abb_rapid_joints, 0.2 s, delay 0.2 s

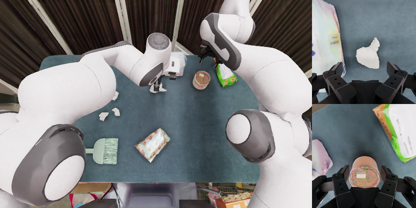R joints -17 61 26 -51 -19 99 -22, 743 -298 113, -16 6 -98, -36 -93 1, 60. L joints -6 38 -21 -96 24 139 10, 650 -39 99, 15 -1 -99, -98 9 -15, 85. Camera 221 -28 833, 38 0 -93, 1 -100 1
T_ROB_R: MoveAbsJ [-17.2,60.6,25.5,-51.4,-19.2,98.8,-21.5], vmax, fine, tool0;
T_ROB_R: g_MoveTo 59.9;
T_ROB_L: MoveAbsJ [-6.1,38.4,-21.2,-96.5,24.5,138.6,10.4], vmax, fine, tool0;
T_ROB_L: g_MoveTo 84.8;

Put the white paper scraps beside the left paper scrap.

T_ROB_L: MoveAbsJ [-7.9,43.6,-18.7,-95.8,26.6,143.5,8.7], vmax, fine, tool0;
T_ROB_L: g_MoveTo 85.0;
